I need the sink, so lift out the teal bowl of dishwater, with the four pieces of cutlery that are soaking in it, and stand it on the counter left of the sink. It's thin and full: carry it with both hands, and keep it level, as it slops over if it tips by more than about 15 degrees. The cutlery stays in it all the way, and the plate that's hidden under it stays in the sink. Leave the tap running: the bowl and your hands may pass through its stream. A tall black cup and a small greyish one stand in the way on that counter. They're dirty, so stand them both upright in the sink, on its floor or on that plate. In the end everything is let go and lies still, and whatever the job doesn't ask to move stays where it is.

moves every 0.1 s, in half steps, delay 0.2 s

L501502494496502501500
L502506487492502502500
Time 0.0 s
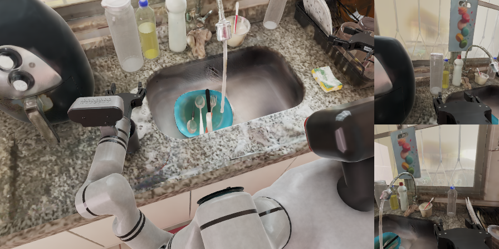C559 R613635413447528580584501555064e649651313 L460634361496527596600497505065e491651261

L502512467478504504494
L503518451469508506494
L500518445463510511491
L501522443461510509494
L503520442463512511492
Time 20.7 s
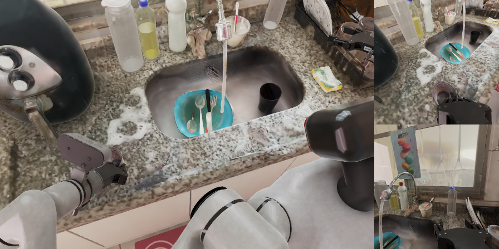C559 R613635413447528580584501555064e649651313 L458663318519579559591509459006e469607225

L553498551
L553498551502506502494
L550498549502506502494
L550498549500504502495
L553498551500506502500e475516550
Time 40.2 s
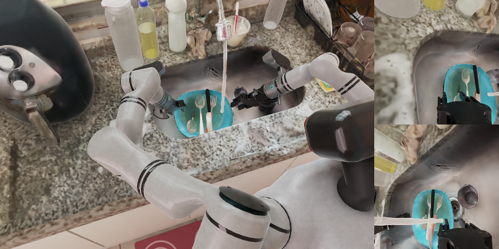C559 R544699391440579513580559512035e628644342 L490697385524590537594470512042e469617302

R476534503 L506538501
R478526500e490490512 L504540497
R478524502e490488514 L503538495
R485522507 L506532497
R490514502 L504522497
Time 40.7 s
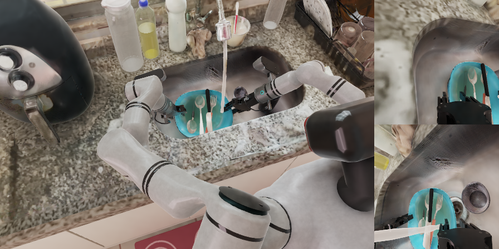C559 R538708392440579511580559512035e623642343 L490706385524590537594469514042e473621303

R493506497500498500465 L502510498500500500460
R498502500500498500464 L502504498500500500460
R500500500500500500478 L502502498500500500471
L502502500500500500489
L502502500500500500489
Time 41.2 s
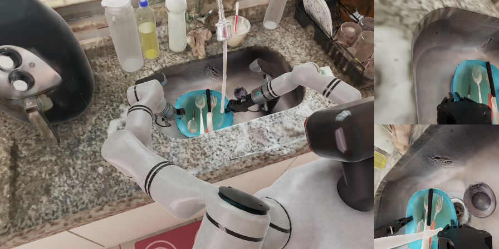C559 R537711392440579511580559513005e622642344 L490710385523590537594470514011e474623303

L502502500500500500489
R498490500 L502492500
R498482500 L502484500
R498472500 L502474500
R498468500e516486517 L502468500
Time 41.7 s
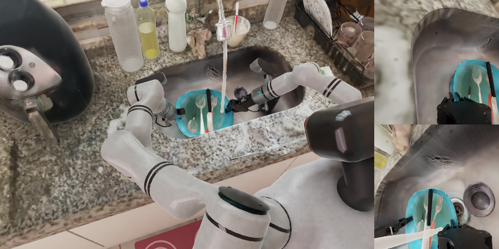C559 R537710392440579511580559513005e622641345 L491709385523590537594470515011e473623303

R498478500e513486516 L500480500
R499490504 L500492502
R496496503
R496496503
R496496503
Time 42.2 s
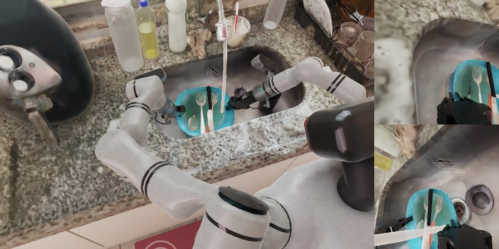C559 R537706392440579511580559513005e625640347 L491705385523590537594469515011e471620302

R498496502
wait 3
R498482498 L500484500
R496464499 L500466498
R493438497 L495438497
R491418496 L495420495
R489408496 L493410495
R489408494 L493410493
R481410487 L485412487
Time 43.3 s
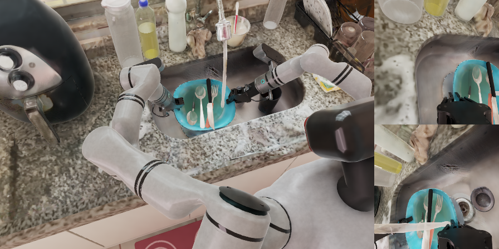C559 R536694391440579511580559512005e626637349 L490693384523590537594470515011e468615301

R476412480 L478414480
R457428466500496500496 L460430461500496498490
R440440454502494500496 L445444445500494498490
R439468448502492500496 L444470440500494498490
R444486454502492502496 L449490445500494500490e479504445
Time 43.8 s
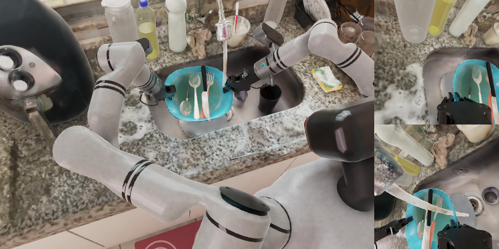C559 R529671385440579511580559513005e621629356 L482670377523590537594470515012e460604295

R446496453 L451498446498494500490e484508448
R446498453500496500496 L449500449498494498490
R444498454500494500496 L449502449500494498490
R445500456 L449502449500494498490
R444500454500494500496 L449502447500494498490
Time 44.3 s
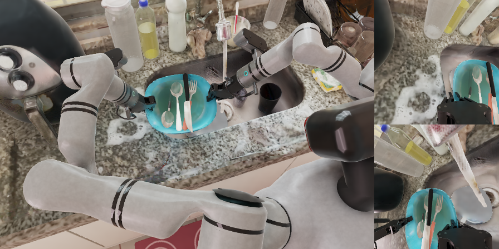C559 R515668374440579508579558517005e610626355 L469667363521590538593470519012e455602281

R444500454500494500496 L449502447500494498490
R446500453500496500496 L451502448500494500490
R446500453500496500496e462478495 L451502448500494500490
R444500454500494502496e463472497 L449502447500494498490
R447498455500494502496 L451500448500492498490
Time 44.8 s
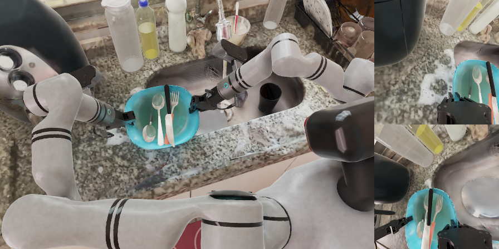C559 R501668362440580506579558520005e598624352 L456667350520590539593470522012e453601268

R447498455 L451500448500492498490
R444500454500496500496 L449500449500494498490
R445500456500494500496e456466482 L449500449500494498490
R447500455e458462484 L451500448500494498490
R449498455500496500496 L454500450500492498490e504504479
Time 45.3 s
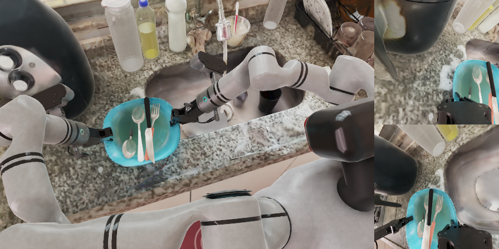C559 R487668350439579503578559523005e588618349 L442667337518590539592470526012e453600259

R451498458500494500496 L456500453500492498490e503506483
R473502475 L476502472
R478508480 L482508479
R474512481e481478485 L478510480
R477512478500498500496e481476487 L479512477500496498490
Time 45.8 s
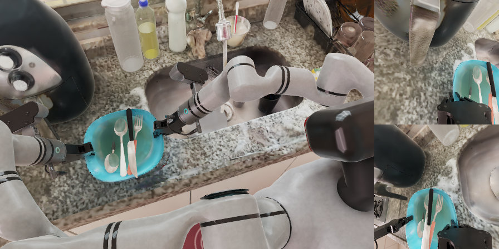C559 R476668342439579501577559526005e579611343 L432668326517590539591470529012e453600256

R488514492 L492516489
R496518499 L498520498
R500520498 L502520500
R500518500 L502516500
R498512500e499490504 L502512500
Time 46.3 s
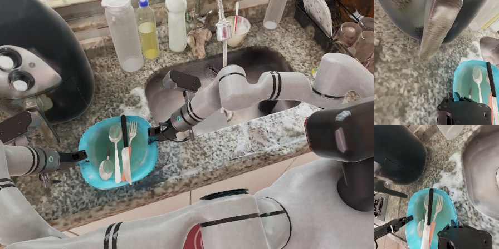C559 R473672338439579501577559527005e576609341 L428671323517590540590470530012e453601255

R500512500e499486504 L502512500
R500512502 L503512504
R500512502 L502514502
R500508502 L502508502
hold
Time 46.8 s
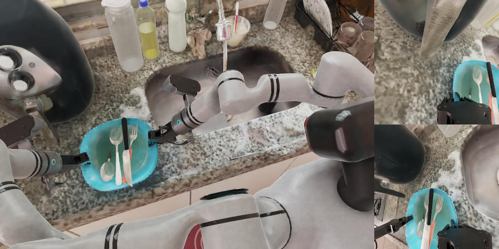C559 R473675338439579501576559527005e576609341 L428675323517590539590470531012e454603255

hold
hold
R498502500500500500530 L500502502502498500523
R498502500500500500530 L502502500502500500523
R500500500500500500522 L500500498500500500518
R507506503502502498506 L495502497
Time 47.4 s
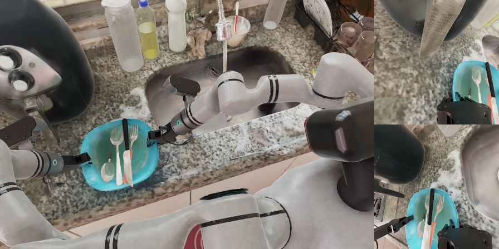C559 R472675338438579500576559527019e576609341 L429675323517590540590469530022e454603255

R505504503 L496500499
R503502504 L498500498
hold
R512482500 L496478491
R524464499 L493458483
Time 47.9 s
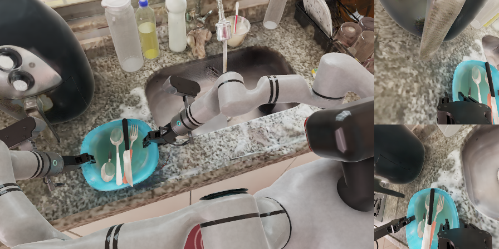C559 R472676338439579501576559527033e576608341 L429675323517590540590469530033e454603255

R534434506 L490426478
R540414509 L488406472
R528406509 L488404480
R516412509e510442519 L494412489
R505448503e503460507 L498446500
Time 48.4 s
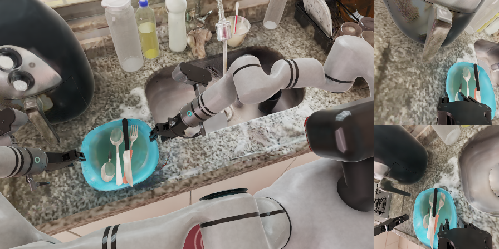C559 R479663337439579501577559527033e580604348 L427661319517590540590469530033e453596253

R500482502 L498482502
hold
hold
hold
hold
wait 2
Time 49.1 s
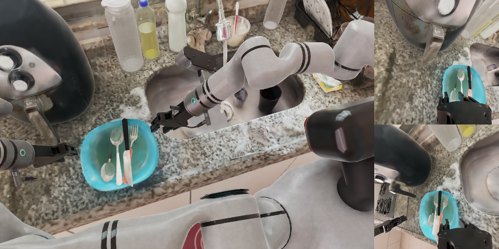C559 R481652338439579501576559526033e582597350 L426650318517590540590470531033e453589254

hold
hold
hold
hold
hold
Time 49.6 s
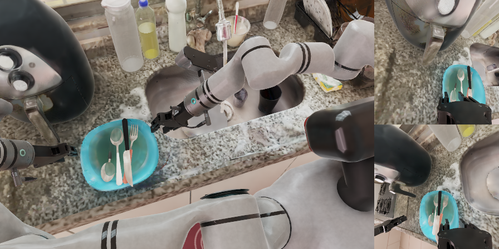C559 R481652338439579501576559526033e581597350 L426650318517590540590470531033e453589254

hold
hold
hold
hold
hold
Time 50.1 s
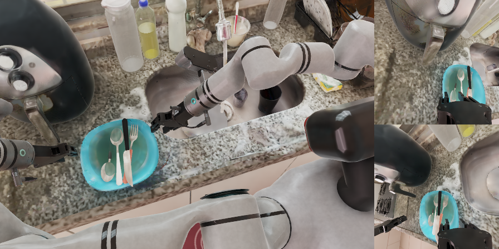C559 R481652338439579501576559526033e581597350 L426650318517590540590470530033e453589254

done
